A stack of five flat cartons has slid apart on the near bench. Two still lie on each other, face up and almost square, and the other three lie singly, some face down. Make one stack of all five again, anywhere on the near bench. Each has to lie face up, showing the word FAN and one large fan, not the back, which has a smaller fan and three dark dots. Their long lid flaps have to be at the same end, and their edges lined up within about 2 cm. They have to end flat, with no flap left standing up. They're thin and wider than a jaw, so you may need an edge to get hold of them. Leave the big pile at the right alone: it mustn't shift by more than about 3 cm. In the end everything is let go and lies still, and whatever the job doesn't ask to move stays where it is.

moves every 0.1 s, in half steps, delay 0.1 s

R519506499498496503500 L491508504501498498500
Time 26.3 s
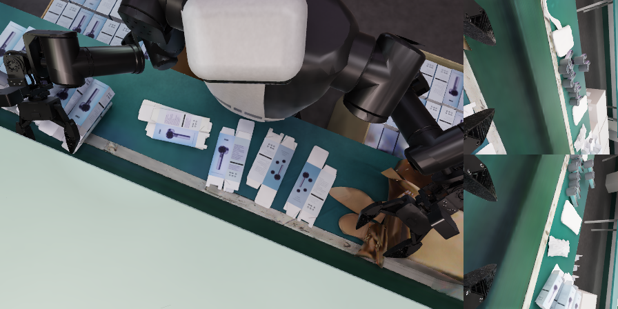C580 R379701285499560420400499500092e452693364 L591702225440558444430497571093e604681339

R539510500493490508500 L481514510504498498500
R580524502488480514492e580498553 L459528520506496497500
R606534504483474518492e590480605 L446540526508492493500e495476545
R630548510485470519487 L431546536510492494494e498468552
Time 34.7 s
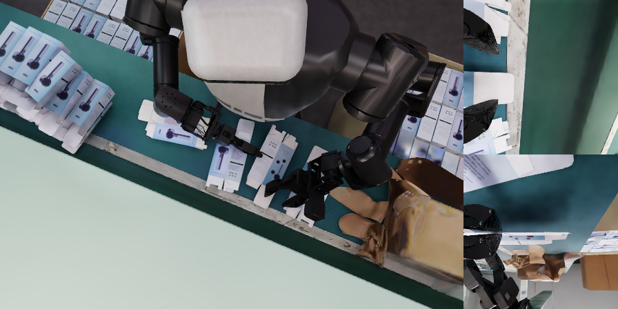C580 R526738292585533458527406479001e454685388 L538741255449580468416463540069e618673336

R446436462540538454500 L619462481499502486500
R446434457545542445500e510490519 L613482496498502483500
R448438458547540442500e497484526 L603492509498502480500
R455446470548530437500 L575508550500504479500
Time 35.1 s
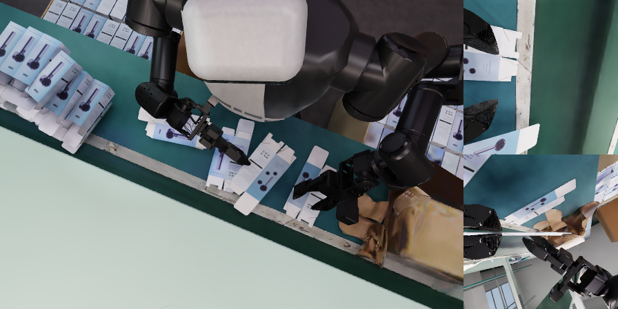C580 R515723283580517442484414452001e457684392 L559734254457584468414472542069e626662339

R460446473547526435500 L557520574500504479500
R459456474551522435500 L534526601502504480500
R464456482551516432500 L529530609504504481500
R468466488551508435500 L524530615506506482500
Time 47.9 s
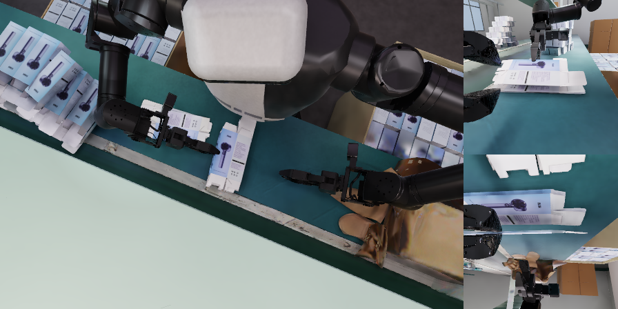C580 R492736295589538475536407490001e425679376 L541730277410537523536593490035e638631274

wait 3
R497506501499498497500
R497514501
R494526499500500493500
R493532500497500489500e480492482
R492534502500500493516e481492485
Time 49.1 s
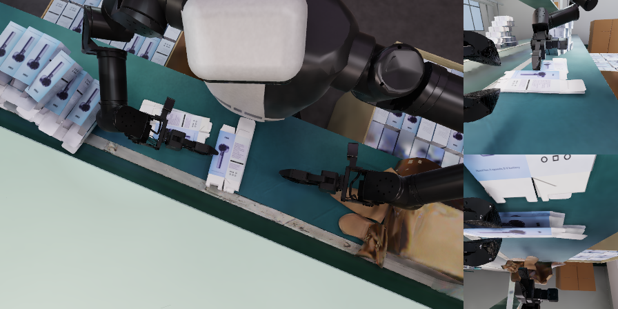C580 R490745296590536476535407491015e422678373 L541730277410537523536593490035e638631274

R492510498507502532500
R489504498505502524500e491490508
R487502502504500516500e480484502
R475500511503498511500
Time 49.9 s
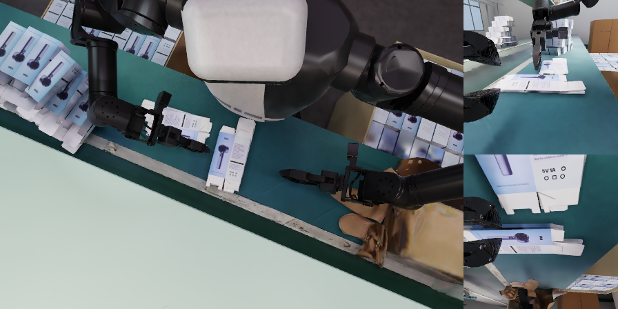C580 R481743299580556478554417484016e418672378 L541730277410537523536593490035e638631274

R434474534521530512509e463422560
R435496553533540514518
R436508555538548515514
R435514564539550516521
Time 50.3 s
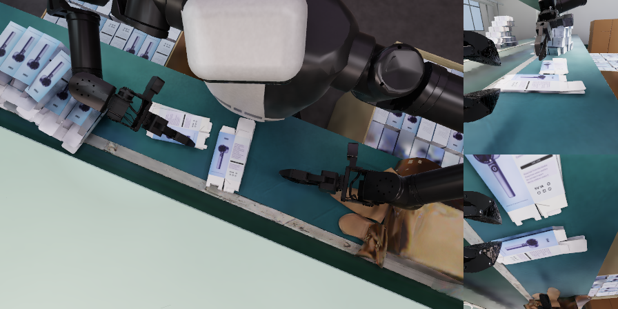C580 R468739304568567470553426458029e413658390 L541730277410537523536593490035e638631274

R436512563539552516515
R437510561539552516522
R438508559538552515516
R436508555537552516522
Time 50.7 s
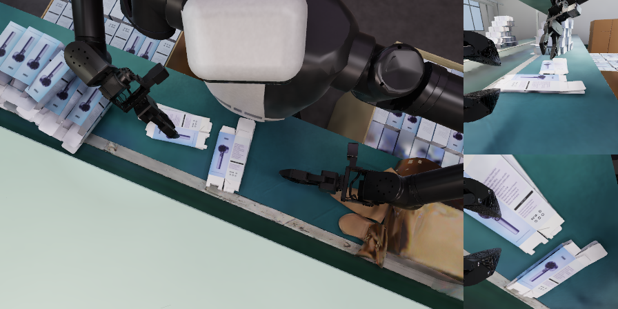C580 R454742316547582469538449422052e419647405 L541730277410537523536593490035e638631274

R436508555537554516515
R440506553535554515521
R441506551536552514515
R443510548534548513521
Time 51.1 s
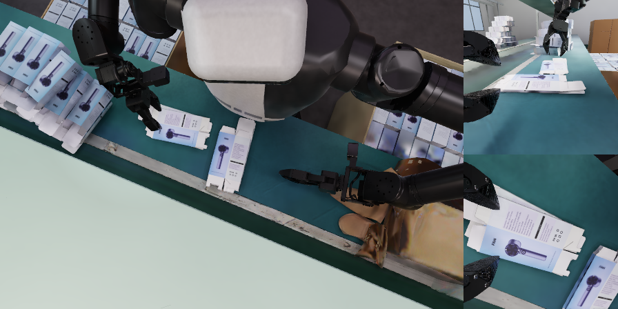C580 R440744327526594479508477403074e432645415 L541730277410537523536593490035e638631274

R443516543531546513515
R451530537524536511510
R460542530517526507500
R470538524511518504500
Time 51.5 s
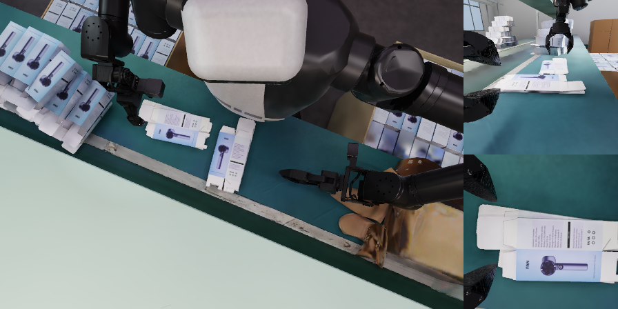C580 R428749336513599494480496402092e437648416 L541730277410537523536593490035e638631274

R480528514507510504500
R492514507
R498506503
hold
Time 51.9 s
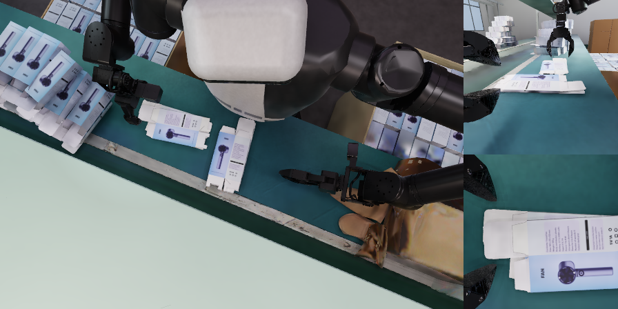C580 R425754339510599497474500403093e438651415 L541730277410537523536593490035e638631274

hold
R498506499
R501508498
R502510497
R500510496498502499500
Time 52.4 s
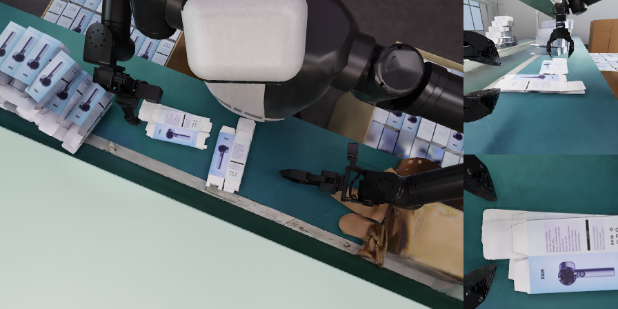C580 R425755339510599498474500403093e438651415 L541730277410537523536593490035e638631274

R499508497
R500508500
R503508499
R501508498
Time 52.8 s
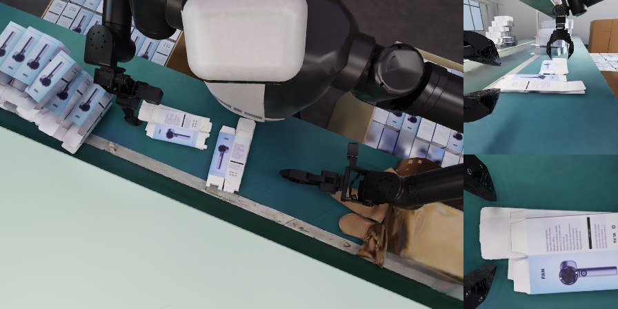C580 R425756338511599497473500404093e438652414 L541730277410537523536593490035e638631274

R501508498
R500508500
R500508500
R500508500
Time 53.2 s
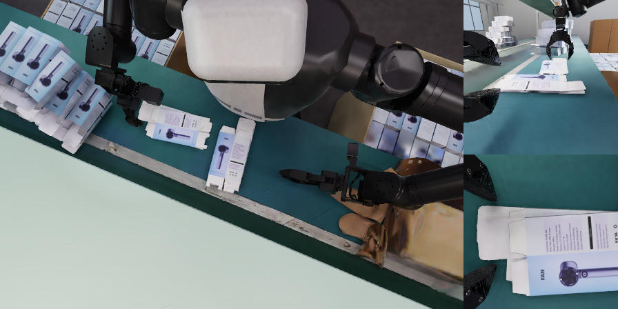C580 R425758338511599497473500404093e438653414 L541730277410537523536593490035e638631274

R500500500
hold
R500498500
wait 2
R500496500
R500494500
R499492502500500500487
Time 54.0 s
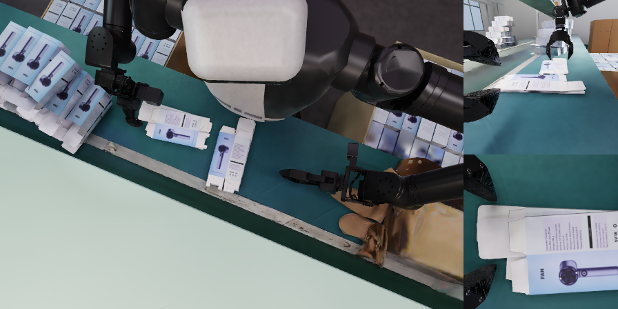C580 R425757338511599497473500404093e438653414 L541730277410537523536593490035e638631274

R499490502500500500487
R499488502500500500476 L499500502
R500488500500500500482 L496502502
R500490500500500500473 L481502512500498500500
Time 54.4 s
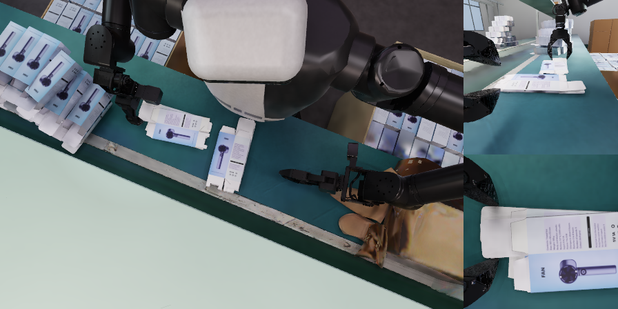C580 R425756338511599497473500404075e438652415 L541730277410537523536593490035e638631274

R499492502500500500480 L467504520502496501500
R499494502500500500480 L451502534503494502500
R501498503500500500488 L442506541503492499500
R502498501500500500493 L436504546504492500500
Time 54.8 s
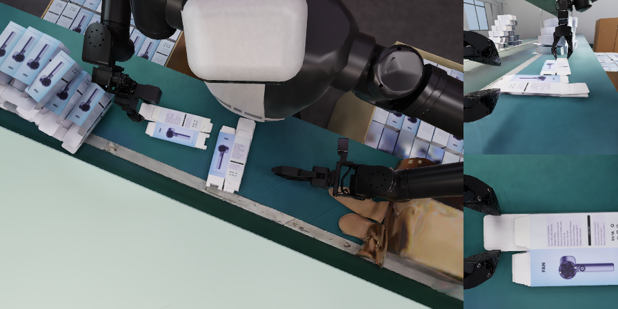C580 R424754338510599497473500404052e438651415 L533731280409537519537593492035e635633271

R503498502500500500495 L437502549505492503500
R504490505500506500495 L437504549503492502500
R507484508500510500495 L437506549504494500500
R517480519500524500505 L435504548506494501500
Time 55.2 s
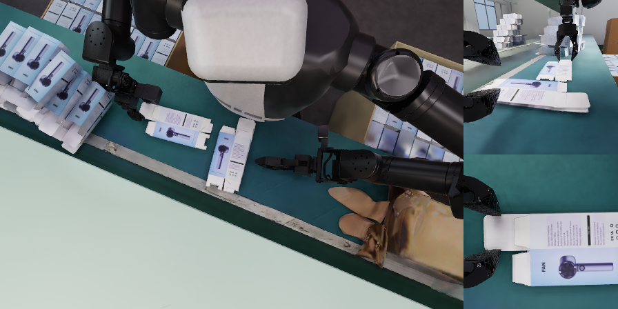C580 R425753338510599496471500404051e440651416 L521733288408537513537593495035e630640265

R527480529500538500500 L436502546503492502500
R542484536502550497500 L436502546503492502500
R551488536506556494500 L435502548503492502500
R562488529509556489500 L433502544503492502500
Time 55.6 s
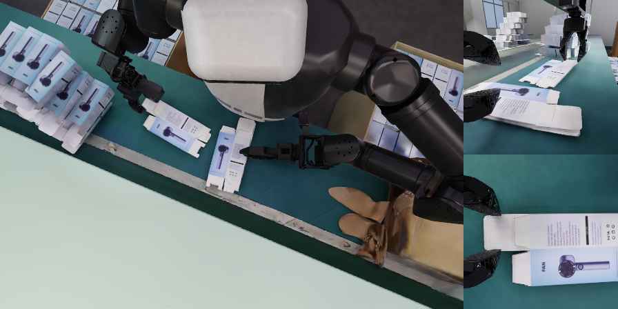C580 R430750345509599495444501417051e454651420 L508735296407537508537593499035e621651260

R567486520510554487500 L434502547505492503500
R567484508512554484500 L435502545503492502500
R571482501509554480500e530522487 L436504544504492500500
R570482490507552481500e515518490 L435504541503492502500
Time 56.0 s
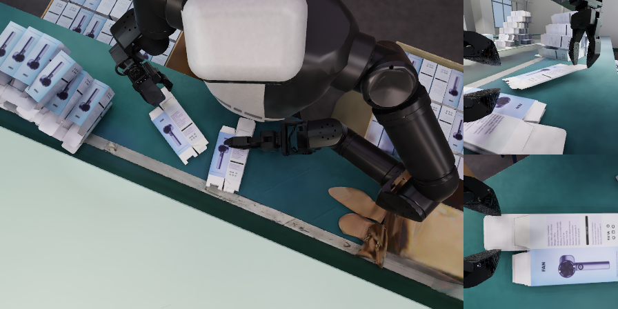C580 R443747350518598499416515447051e470655419 L496736304407537503537593503035e610664261

R574482492508550479500 L433504540503492502500
R574486483503550479500 L438506540502492501500
R569488480502548480500e524516486 L440504537502492501500
R553492484502534485500e500508496 L455502530502494501500
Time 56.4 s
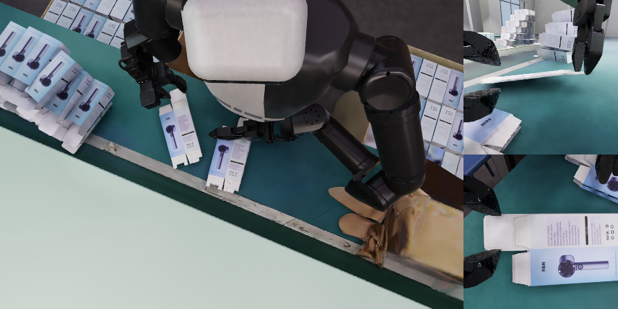C580 R457744349531595495406530483051e476659416 L483737311407536498536593507035e599676266

R536496486499520490500 L468500519
R517498491499510495500 L487500506
R506498494e497500501 L494500499
hold
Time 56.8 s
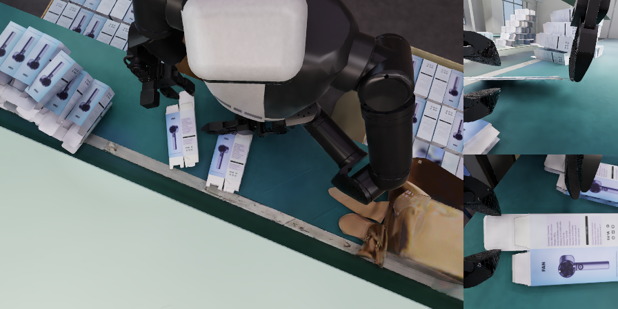C580 R463743348536593491407536496051e478660415 L478738315407536496536593508035e594681269

hold
hold
hold
L491504499500498500500
L482508499
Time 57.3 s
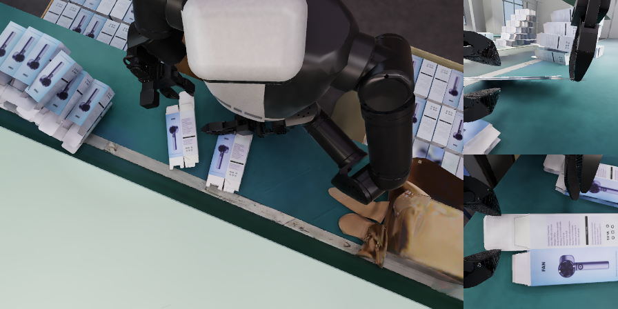C580 R463743347536593490407536496051e477660415 L478738314407536496536593508035e593682269

L467514497502496501500
L455520495
Re485494505 L460514498499496502465
Re485494505 L470508496499496502465
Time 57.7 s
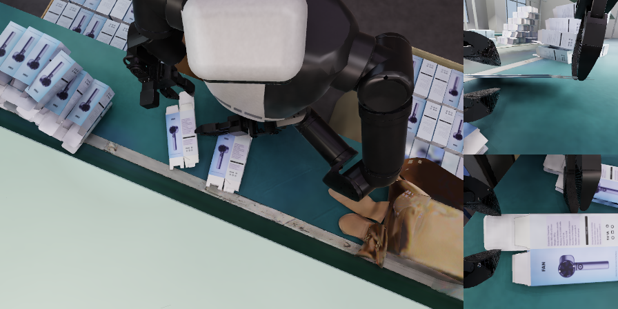C580 R463743347536593490407536496051e476660415 L471741314407536494536593509031e589684271

L486504501500498500474
L494500499500500500493
R503500502500500500520
R503500502500500500520
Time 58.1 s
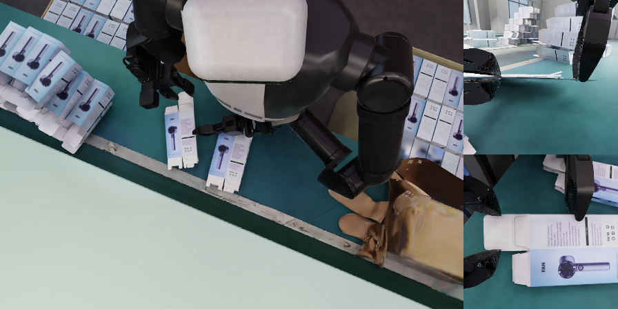C580 R463743347536593490407535496052e475660416 L469742314407536493535593510003e586686273

R498496503500500500516
R491492504500500500507
R469468510 L510490494
R452446516 L519478490
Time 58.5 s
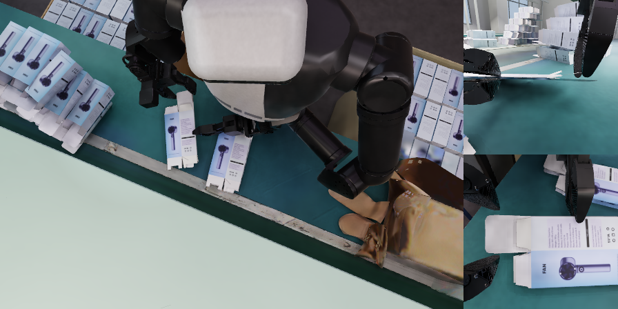C580 R463741348537592490407537496070e474658417 L469742314407536493535593510002e587685272

R434430522 L543468477497506501498
R429426526 L563466467497512501498
R436442523e460464518 L582480450496518500498
R451458518e463468516 L589488441496522500498
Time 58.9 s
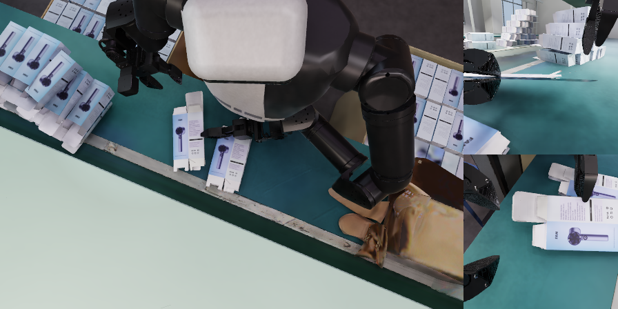C580 R452728351538592490407537496070e468654420 L478736310407536499536593507002e596677265

R470476513 L595496430494522499498
R484490504 L594496429491522499499
R495498501 L592500433492522498499
L586500434492522498499
